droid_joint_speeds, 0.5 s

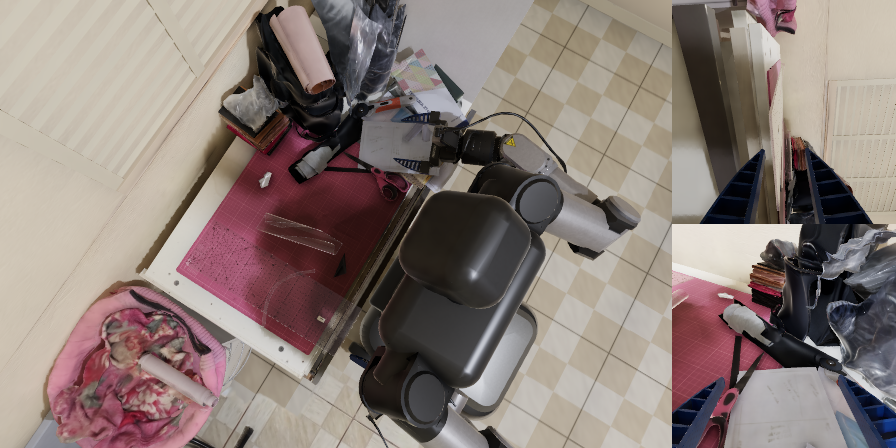R joints 58 -23 -25 -137 67 -34 2, 247 -319 122, 90 28 -33, 34 -93 15, 102. L joints 63 20 -25 -86 13 -76 10, 53 243 20, 100 4 0, 0 0 100, 36. Camera 182 133 1205, 9 -15 -99, -85 -52 0

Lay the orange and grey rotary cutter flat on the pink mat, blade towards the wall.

[-0.08, -0.78, -0.33, -0.05, 0.67, -0.05, -0.12, 0.11, 0.00, 0.00, 0.00, 0.00, 0.00, 0.00, 0.00, 0.64]
